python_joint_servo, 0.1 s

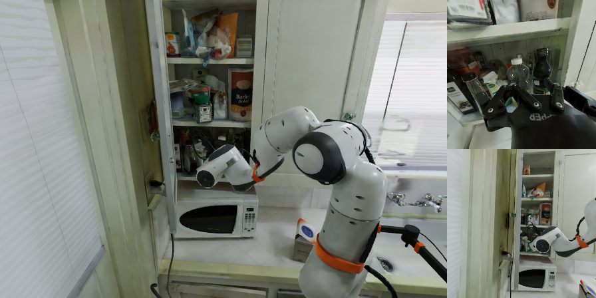R joints 4 -3 3 -127 -108 123 -44, 661 -86 529, 69 -71 -10, -72 -68 -13, 68. Camera -240 526 978, 77 -52 -37, -55 -83 0
arm.servo_j([0.070, -0.046, 0.057, -2.220, -1.886, 2.143, -0.773])
arm.gripper.move(0.068)

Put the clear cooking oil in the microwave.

arm.servo_j([0.051, -0.025, 0.037, -2.193, -2.051, 2.234, -0.821])
arm.gripper.move(0.067)
